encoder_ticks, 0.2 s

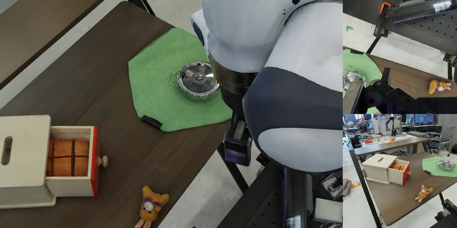R joints 2 -21 6 -155 -9 128 -9, 360 20 271, -8 -17 -98, -39 91 -12, 88. Camera 236 332 816, 35 -39 -85, -74 -67 0
2073,1804,2118,288,1947,3504,1942,88

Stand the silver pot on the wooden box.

2040,1874,2075,289,1915,3605,1876,88
